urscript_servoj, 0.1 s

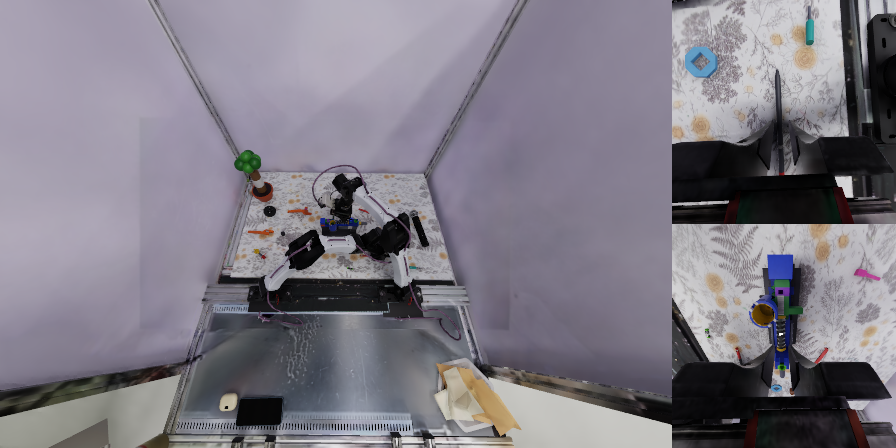R joints 35 122 118 -74 -16 -51, 343 -35 137, 0 34 -94, 100 -3 -1, 24. L joints -67 133 94 -3 20 16, 188 -247 19, -3 -77 -63, -100 3 1, 24. Camera -175 -4 972, 50 0 -87, 1 -100 0
servoj([0.6183, 2.1373, 2.0569, -1.2992, -0.2848, -0.8928]) # right
rq_move(184) # right
servoj([-1.1624, 2.3214, 1.6413, -0.0605, 0.3463, 0.2742]) # left
rq_move(185) # left

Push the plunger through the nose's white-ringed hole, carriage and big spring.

rq_move(188) # right
servoj([-1.1622, 2.3243, 1.6431, -0.0585, 0.3359, 0.2719]) # left
rq_move(189) # left
